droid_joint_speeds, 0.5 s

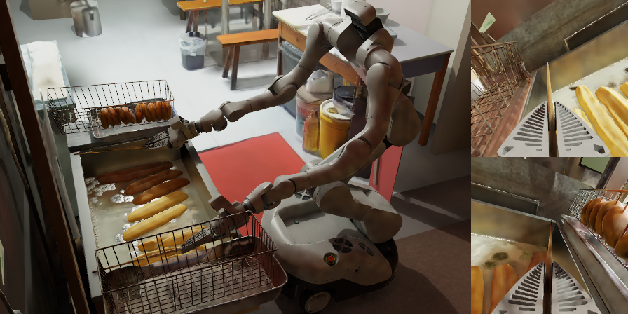R joints -28 -9 -13 -68 3 -22 -16, 811 -293 1, 91 -21 -35, -11 -95 28, 12. L joints 21 32 36 -62 -20 12 16, 817 364 3, 94 14 -31, -2 -88 -47, 12. Base. Camera 1061 1521 1173, -28 -77 -56, -94 34 0

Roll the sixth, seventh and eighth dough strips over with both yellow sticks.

[0.00, 0.00, 0.00, 0.00, 0.00, 0.00, 0.00, 0.77, 0.00, 0.00, 0.00, 0.01, 0.01, -0.01, 0.00, 0.77, 0.000, 0.000, 0.000]
